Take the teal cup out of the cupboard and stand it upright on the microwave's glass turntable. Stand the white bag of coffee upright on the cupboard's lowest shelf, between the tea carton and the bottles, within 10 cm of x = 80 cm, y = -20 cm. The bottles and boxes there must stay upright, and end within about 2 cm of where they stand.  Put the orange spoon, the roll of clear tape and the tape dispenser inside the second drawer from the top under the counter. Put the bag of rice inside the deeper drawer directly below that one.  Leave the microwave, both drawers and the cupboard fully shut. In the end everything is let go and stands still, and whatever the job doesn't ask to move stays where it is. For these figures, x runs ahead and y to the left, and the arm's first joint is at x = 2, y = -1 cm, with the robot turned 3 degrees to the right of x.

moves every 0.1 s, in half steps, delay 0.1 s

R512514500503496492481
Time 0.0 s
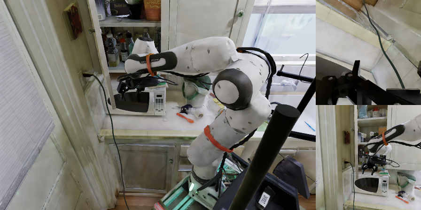C537 R457647459469595505417476450088e561564371

R524526500506492485481
R556562503517484466485
R583590503526476451495
R609618503532470436500
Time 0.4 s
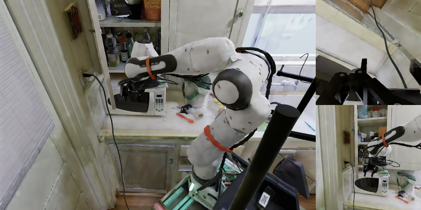C537 R461652459477597508418486445069e560564371

R625632505536466429500
R625640504538468429500
R621642503537470435500
R608648495531476446500
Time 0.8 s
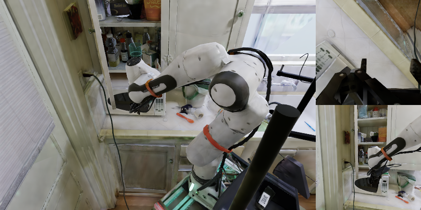C537 R479671458511597523431524432069e556564370

R600654485527482456500
R593658478522486463500
R585662473519490469500
R580664470517492472500
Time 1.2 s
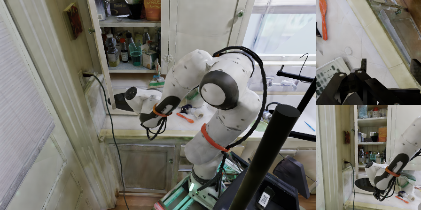C537 R495694455532587538447550431069e549564374

R574668469514494476500
R568666468512494478500
R564666470509496479500
R564670478512496476500
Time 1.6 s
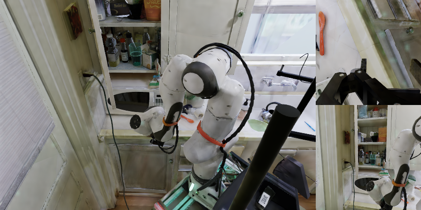C537 R508717450541578548459563434069e537567391

R561676485514496476500
R555686501516494476500
R551698508516492474500
R550706516518492475500
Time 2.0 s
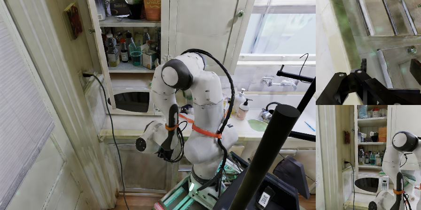C537 R520739446549569554470571437069e522581415

R552710518518492475500
R555706521520490475500
R559702523522488477500
R570680531525486482500
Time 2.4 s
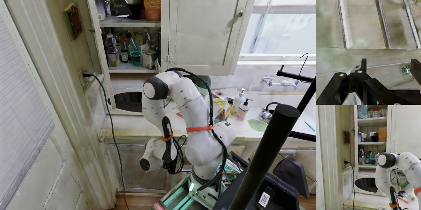C537 R529766447554558560482578441069e504611432

R579662537527486486500
R585632542526484490500
R586610544525484494500
R567580539521486497500
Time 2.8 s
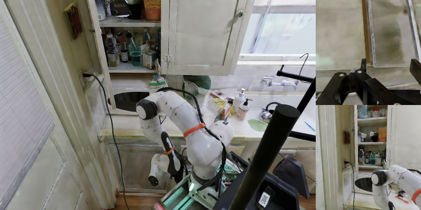C537 R544790451555546570493586449069e495642434

R547558534516488501500
R518534525512492502500
R501518520508494501500
R491506517506496503500
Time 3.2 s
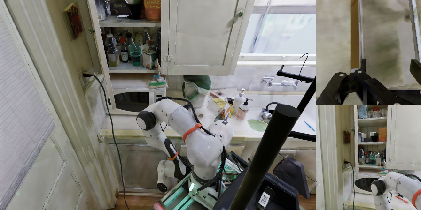C537 R551797453553542574495588453069e495654434

R490500515506496503500
R492498513506496503500
R494498511506496501500
R496498510
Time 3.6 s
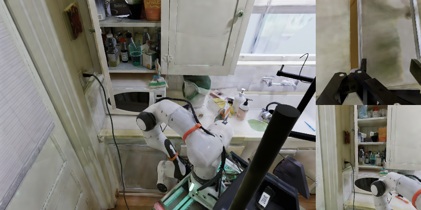C537 R550797454552541575495589454069e495655433

R497500506
hold
hold
hold
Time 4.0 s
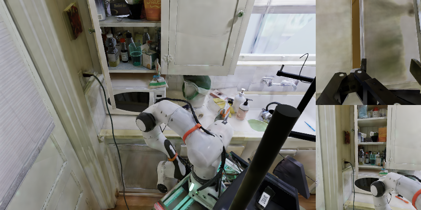C537 R549797455551540576495590456069e494655433

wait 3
R503500505
R504500511
R510502524
R513504532
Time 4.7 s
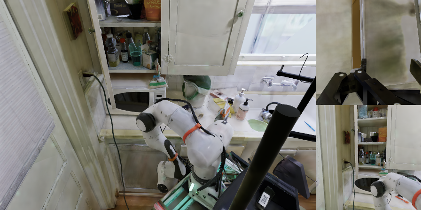C537 R550797457551539577496590457069e494656433

R514510539
R514516539
R511522532494504501500
R511524532494504501500
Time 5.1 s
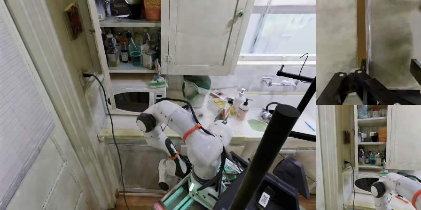C537 R551797461550538578496591458069e495656433

R512522528494504501500
R511522518494506499500
R510520502494506499500
R508520487492506499500
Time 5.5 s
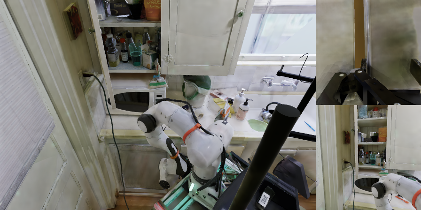C537 R551800465549538578495591458069e496658434

R507518469490506498500
R505518454488506496500
R507516432483506495500
R508516412477508492500
R507512390465510490500
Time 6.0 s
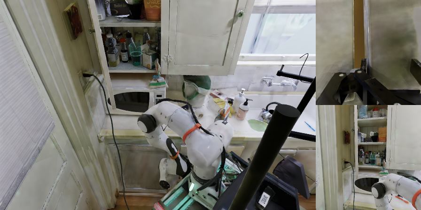C537 R551800464549539578496590457070e496657434

R507510376455514489500
R507504363441520489500
R509500356431526489500
R509488378429528491500
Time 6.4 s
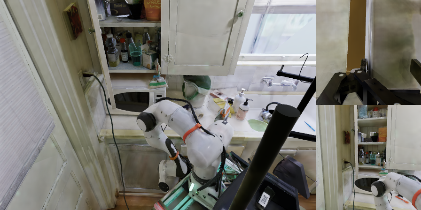C537 R552799452553547570501583444070e496653435

R510478400433528491500
R510470447446526496500
R510464485458522495500
R510478512470518497500
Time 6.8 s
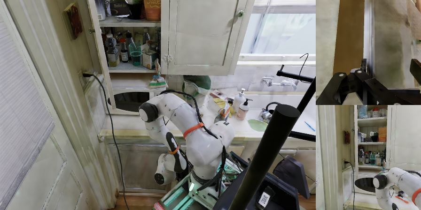C537 R552797444559559554499568427070e500644439

R508492526478514497500
R506516515484512499500
R502536500484512499500
R499536469482512499500
